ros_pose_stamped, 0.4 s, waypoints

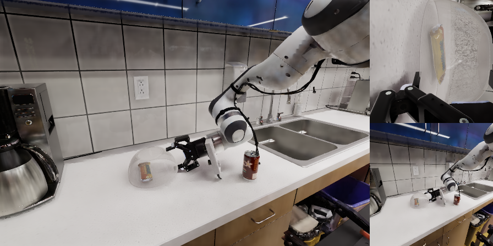R 668 154 62, 31 89 -32, 10 30 95, 88. Camera 62 397 423, 85 -44 -30, -46 -89 0
pose: {position: {x: 0.6684, y: 0.1535, z: 0.0622}, orientation: {x: 0.136, y: 0.801, z: 0.575, w: 0.098}}
gripper: {position: 0.0876}

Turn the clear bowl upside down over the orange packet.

pose: {position: {x: 0.6709, y: 0.1549, z: 0.0643}, orientation: {x: 0.139, y: 0.797, z: 0.579, w: 0.099}}
